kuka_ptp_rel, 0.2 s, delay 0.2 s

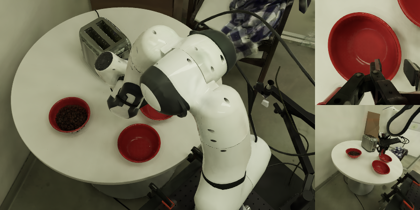R joints 8 19 -14 -135 -28 146 40, 473 -95 106, -11 -31 -94, 32 89 -33, 40. Camera -110 361 1295, 39 -35 -85, -68 -73 -1

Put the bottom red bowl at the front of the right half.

PTP_REL {A1 0.00, A2 -0.07, A3 -0.01, A4 0.01, A5 -0.03, A6 -0.07, A7 -0.03}
GRIP(40.1)
